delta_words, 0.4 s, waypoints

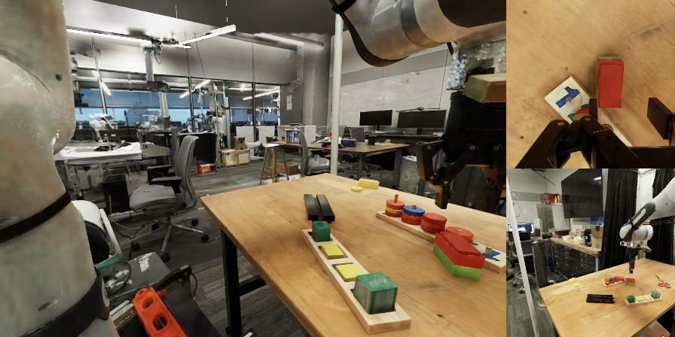R 320 130 299, 0 100 0, -95 0 32, 49. Camera 237, -1 21 98, 100 3 0

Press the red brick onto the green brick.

R right 3 tipaway 0 open 1
